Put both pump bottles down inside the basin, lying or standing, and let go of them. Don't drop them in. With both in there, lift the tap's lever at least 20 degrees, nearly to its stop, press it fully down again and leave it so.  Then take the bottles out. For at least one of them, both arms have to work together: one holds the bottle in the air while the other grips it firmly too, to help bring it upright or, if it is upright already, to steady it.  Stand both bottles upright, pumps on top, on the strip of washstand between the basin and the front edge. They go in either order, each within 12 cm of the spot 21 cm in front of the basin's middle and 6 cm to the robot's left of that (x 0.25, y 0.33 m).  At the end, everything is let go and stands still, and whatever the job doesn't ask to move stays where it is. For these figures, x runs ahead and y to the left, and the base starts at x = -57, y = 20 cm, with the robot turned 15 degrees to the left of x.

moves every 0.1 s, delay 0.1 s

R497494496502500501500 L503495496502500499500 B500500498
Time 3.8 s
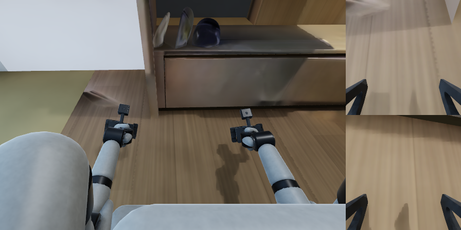C545 R586661384513568572598480502089e575606267 L443657386484565574597524500089e455605268

R495487494505499502500 L504491491504500498500
R489477486509499505500 L510481482508501495500
R489471478512499506500 L512478472511501493500
R486466474515499507500 L515474468513500492500e512516450
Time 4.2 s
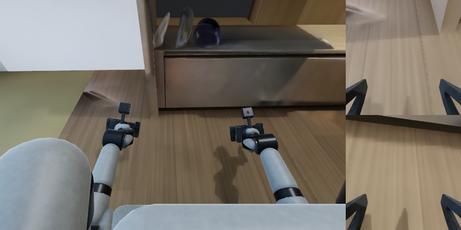C545 R582654381508561579599486501090e575608260 L448649383490558580598517500089e456607261

R484466471515499507500e487511453 L517474466513501491500e517513450
R484465472514499507500e484508456 L519472468513501491500
R482464474514499508500 L518471470513501491500
R487463481511499506500 L513470476510501493500
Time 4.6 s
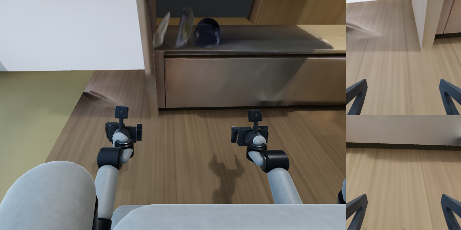C545 R576639370502544590600496500090e571612243 L456636372497542591600505500089e460612244

R490463486508499504500 L507470482506500496500
R496463494504500502500 L502468491
R498462498 L498466496
R501462500 L496466498
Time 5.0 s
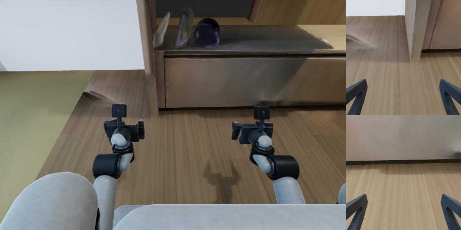C545 R572625365499536593600501501090e570612236 L460622366501534594600499499089e462612236

R501459502 L496463499
R502459502 L496463500
R501460502 L496463500
R503459501501499496500 L496464499499500503500
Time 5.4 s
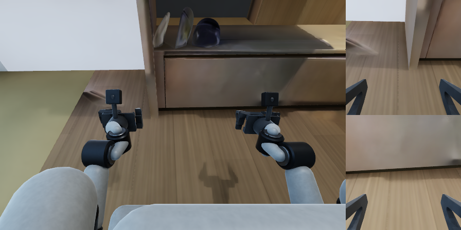C545 R572610365498536593600505500090e576610239 L460608366501534594600496501089e456610239

R502460504502498497500 L495463502501502504500
R500471500501500498500 L498474499500500502500
R499470500 L497471498
R500476499 L497479498
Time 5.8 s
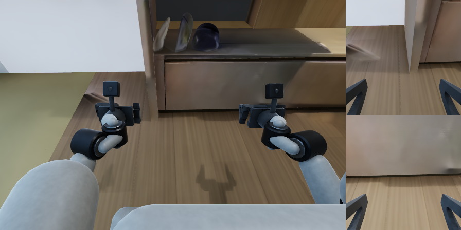C546 R570603364498535594600502501090e588603240 L456602365502534594600499499089e438603241

R501470501 L498473498
R501478499 L498481498
R501472501 L499474498
R500478499 L498481498
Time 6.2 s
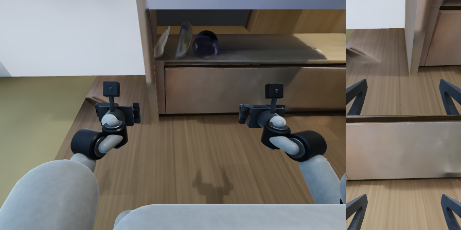C545 R571600366498535594600502501090e589599243 L457598367502534594600499499089e439599243

R501471501 L498474498
R501478499 L498480498
R501471501 L498474498
R500477500 L498481498
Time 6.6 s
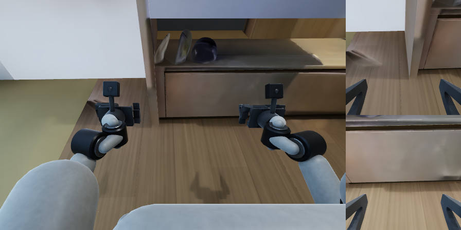C545 R570603364500535594600502500090e586603241 L456601367503534594600499498089e437602243

R500471501 L498474498
R500478499 L498481498
R501472500 L498474498
R500478499 L497480498
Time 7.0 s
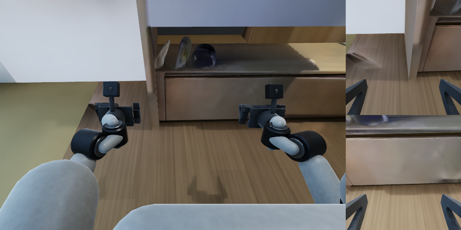C546 R571604363499535594600502500090e588603239 L457602364502534594600499498089e439603241

R501471501 L498474498
R500477500 L498480498
R501471501 L498473498
R500478499 L498480499
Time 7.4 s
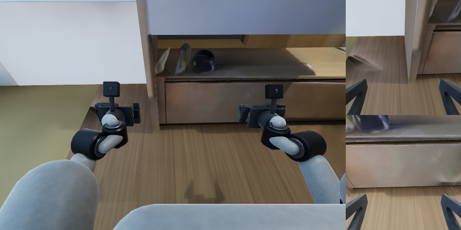C545 R574601369498535594600502502090e592601245 L459600369501534594600499500089e443601245

R500471501 L498474498
R500478499 L497481498
R501471501 L498474498
R500478499 L498481498
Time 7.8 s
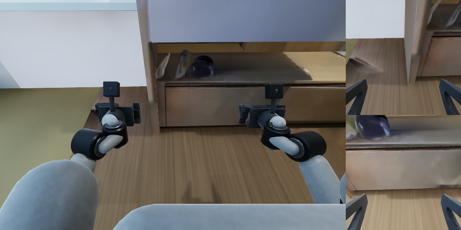C545 R571602364498535594600502501090e589602241 L457600365502534594600498499089e439601241

R501471501 L498474498
R500478499 L497481498
R501471501 L498474498
R500478499 L498480499
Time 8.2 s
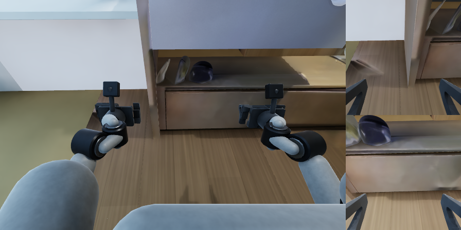C546 R572606366498535594600502501090e590606242 L458605366501534594600498499089e440606242

R501471501 L498474498
R500478499 L497481498
R501471501 L498474498
R500478499 L498481498
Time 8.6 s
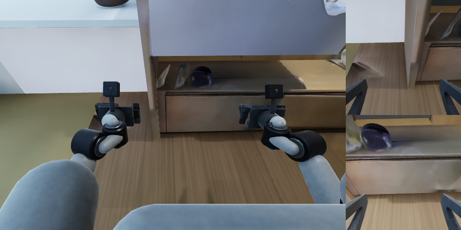C546 R570604362498535594600502501090e588603239 L456602363501534594600498499089e439603239

R501471501 L498474498
R500478499 L497480499
R501471501 L498474498
R500478499 L498481498
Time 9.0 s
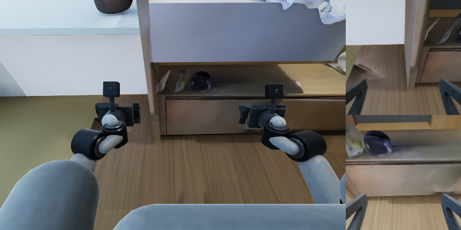C545 R575603369498535594600502502090e593602245 L461601369501534594600498500089e444602245

R500471501 L498474498
R500478499 L498481498
R501471501 L498474498
R500478499 L498481498
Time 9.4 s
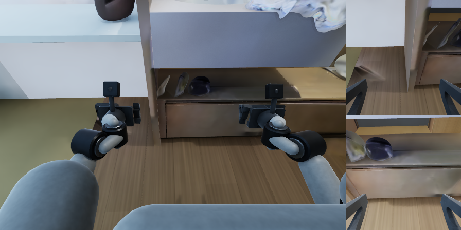C546 R571604363498535594600502502090e590603240 L457602363501534594600498500089e441603240

R501471501 L498474498
R500478499 L497480499
R501471501 L498473498
R500478499 L498481498
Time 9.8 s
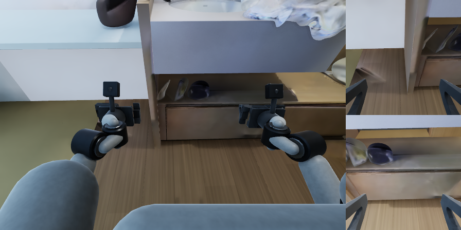C545 R572603364498535594600502501090e590603240 L458602364501534594600498499089e441603240

R501471501 L498474498
R500478499 L497480499
R500471501 L498474498
R500478499 L497481498
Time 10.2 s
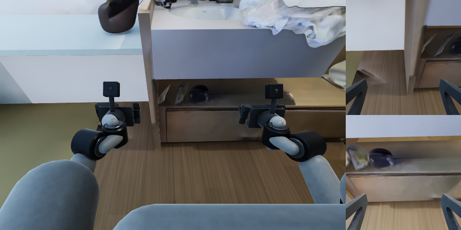C545 R572602364497535594600502502090e591602241 L457601363500534594600498500089e442601239

R501471501 L498474498
R500478499 L498481498
R501471501 L498474498
R500478499 L497480499
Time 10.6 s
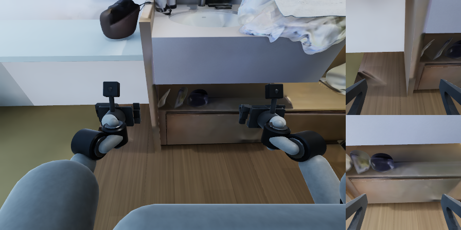C545 R570602364499535594600502501090e587602240 L456601365502534594600498499089e438602241

R501471501 L498474498
R500478499 L497481498
R501471501 L498474498
R500478499 L498480499
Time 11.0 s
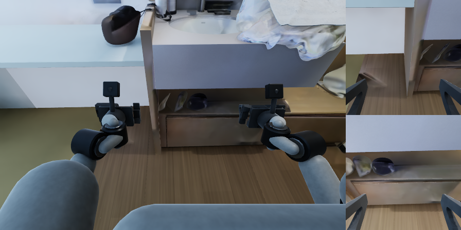C546 R568601366498535594600502502090e586601242 L454600366501534594600498500089e437601242

R501472501 L498474498
R500478499 L497481498
R501471501 L498474498
R500478499 L498480499
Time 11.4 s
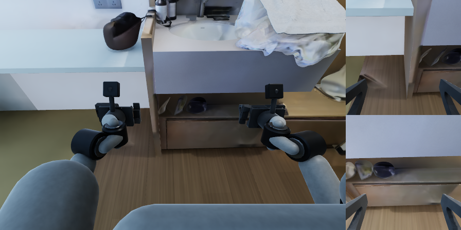C546 R571603363498535594600502501090e589603239 L457602363501534594600498499089e440603240

R501471501 L498474498
R500478499 L497481498
R501472501 L498474498
R500478499 L498480499
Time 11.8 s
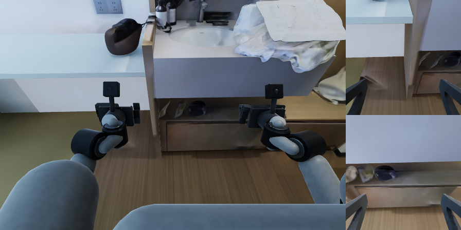C545 R574598364498535594600502501090e591597241 L459596365501534594600498499089e442597241

R501471501 L498474498
R500478499 L497481498
R501471501 L498474498
R500478499 L498481499
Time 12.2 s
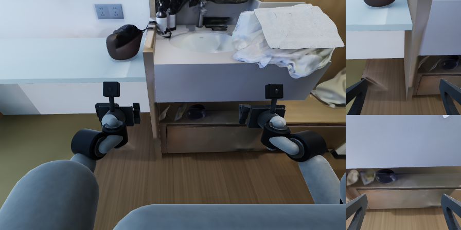C545 R577604367498535594600502501090e594603243 L463602368501534594600498499089e445603244

R501471501 L498474498
R501478499 L498481498
R501471501 L498474498
R500478499 L497481498
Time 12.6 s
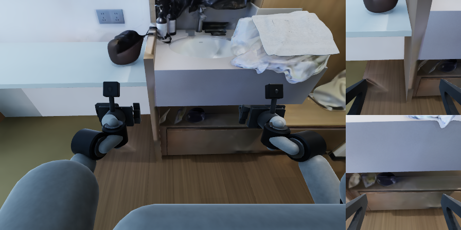C545 R572607363499535594600502500090e588607239 L458606365502534594600498498089e439607241

R500471501 L498474498
R500478499 L497480499
R501471501 L498474498
R500478499 L498481498
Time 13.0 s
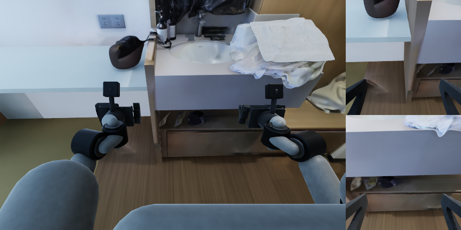C545 R572605361498535594600502501090e590605238 L458604362502534594600498499089e441604239

R501471501 L498474498
R500478499 L497480499
R501471501 L498474498
R500478499 L498481498
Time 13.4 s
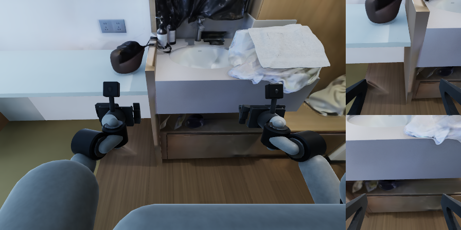C545 R572603364498535594600502501090e589602241 L457601365501534594600498499089e440602242

R500471501 L498474498
R500478500 L498481499
R497470502500499499500 L501474502499501501500
R494463504499498499500 L502466506499502501500
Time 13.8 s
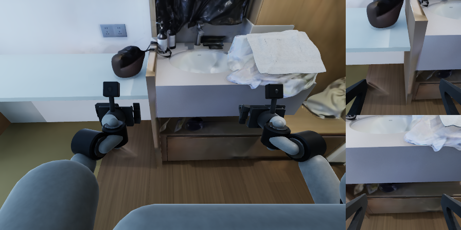C545 R570602370498535594600502502090e589601247 L456601370501534594600499500089e440601247

R488455509499496499500 L507457515499506501500e509473519
R483453512499494499500 L511456521498508501500e511481530
R480454514498493499500 L511457523497508501500
R481454516499492499500 L513457524497509501500
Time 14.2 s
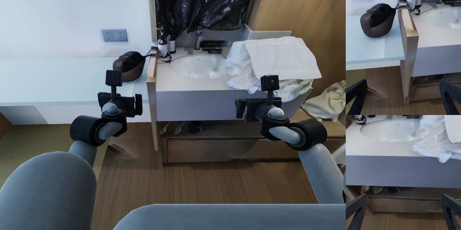C545 R572597367493538592600501507090e595599247 L465594370507536593600500492089e447601248

R479455516499492500500 L513459525498510501500e502487546
R480457516499492500500e486494543 L513461525498510500500e504485545
R481460516499493500500e482495542 L511463523498508500500
R482463515499493500500 L511464522497508501500
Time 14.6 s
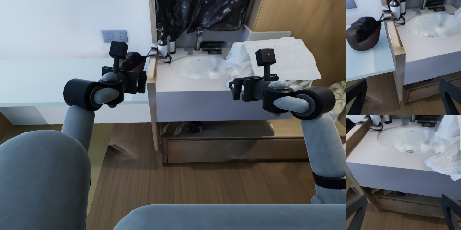C545 R560581373481542589598501520090e589598264 L468579381521539590597500478089e444597267

R486471512500495500500 L510473516498507501500
R490478508500496500500e488494522 L506481510499504500500
R493491503e490499512 L502495503
R498496502 L500503501
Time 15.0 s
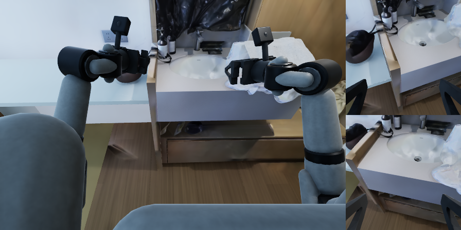C545 R555572377475542587596501527090e585595275 L471568387527540588595500470089e443589278

L500504499
L500504499
L500503499
L500503499
L499502499
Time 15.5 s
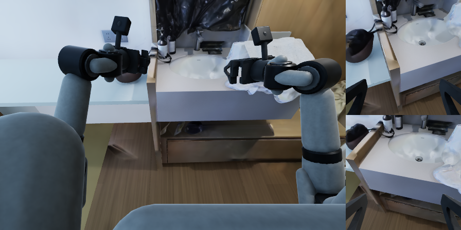C545 R554571377475542587596502527090e584596275 L471568387527540587595500470089e443589279

hold
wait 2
B505499500
B509498500
B514497500
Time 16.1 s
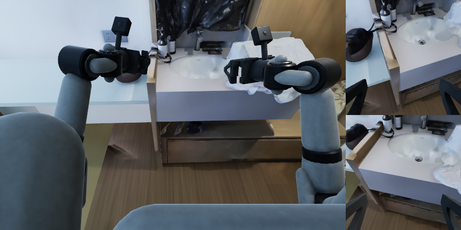C545 R554571377475542587596502527090e584596275 L472569387528541587595500470089e443589279

B517496500
B519495501
B519495501
B519495501
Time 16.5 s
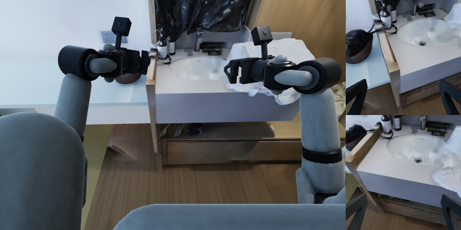C545 R556575378475542587596502527090e585599276 L473572387528541587595500469089e444593279

B519495500
B519495500
B518495501
B518495501
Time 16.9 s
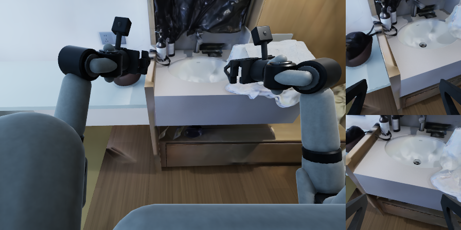C545 R554574378475542587596502527090e584598276 L471571387528541587595500470089e442592279

B518495501
B519495500
B519495500
B519495501
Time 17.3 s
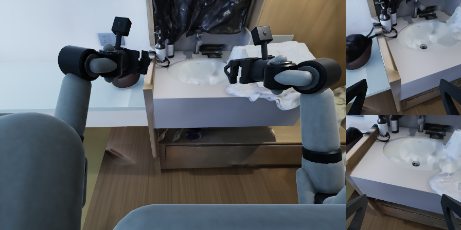C545 R550571380474542587596502527090e580595278 L467568389528541587595500470089e439588281

B519495501
B519496501
B519496501
B519496501
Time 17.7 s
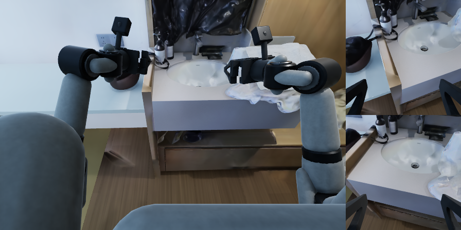C545 R552572376475542587596502527090e581596274 L469569386528541587595500470089e440590278

B518495501
B518495501
B518495501
B519495501
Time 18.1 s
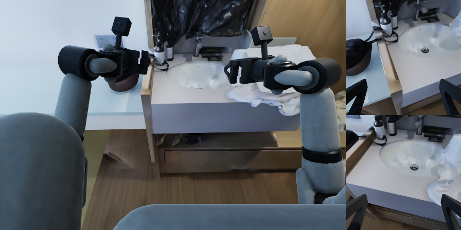C544 R553571380474542587596502527090e583595278 L470569389527541587595500470089e442589281

B519495501
B519495501
B519495501
B519495501
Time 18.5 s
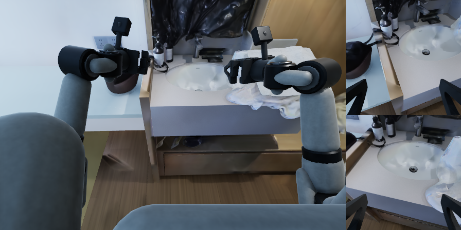C545 R554571378475542587596502527090e583595276 L471569387528541587595500470089e442589279

B519495501
B518495501
B518495501
B518495501
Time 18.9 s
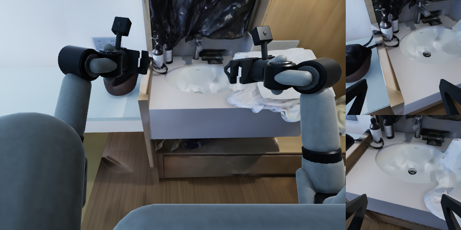C545 R551573378475542587596502527090e580597276 L468571387528541587595500469089e439591280

B519495501
B519496501
B519496501
B519496501
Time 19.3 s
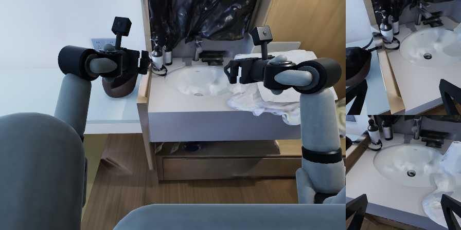C545 R556574380474542587596502528090e586598279 L473572389527541587596500471089e445592280

B519495501
B519495501
B519495501
B518495501
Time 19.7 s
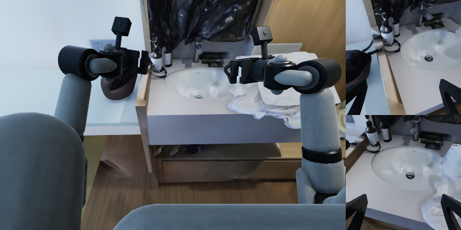C546 R555576378474542587596502528090e585600276 L472573386527541587595500470089e444594278

B518495501
B518495501
B519495501
B519495501
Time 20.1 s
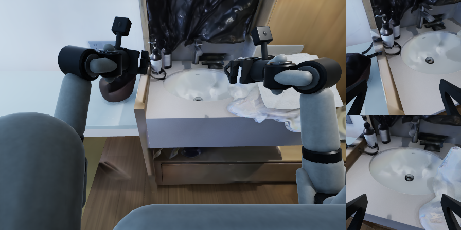C545 R552571379475542587596502527090e581595276 L469568388528541587595500469089e440588280

B519495501
B519495501
B518495501
B518495501
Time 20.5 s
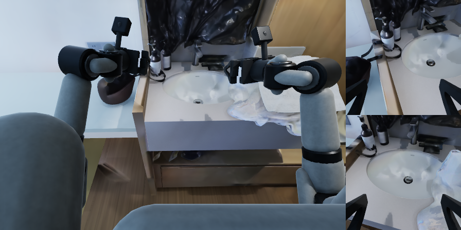C545 R553570380474542587596502528090e583594278 L470568389527541587595500470089e442588281

B518495501
B519496501
B519496501
B519496501
